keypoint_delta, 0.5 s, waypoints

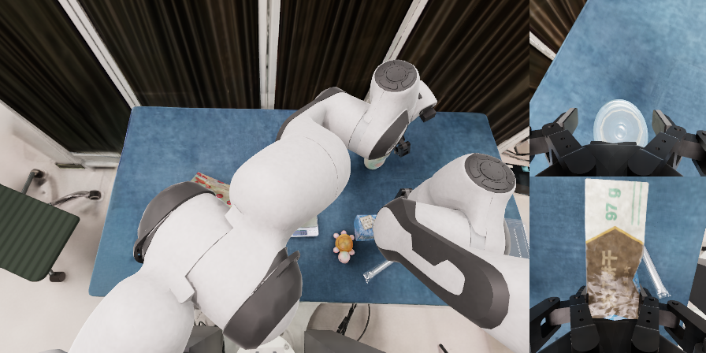R 323 723 171, 0 100 0, 3 0 -100, 45. L 342 721 418, 34 93 16, 38 1 -92, 85. Camera 850, 0 92 39, 100 0 0

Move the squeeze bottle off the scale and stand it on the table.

R500500500500500505500500496 L478454488494500498498502490
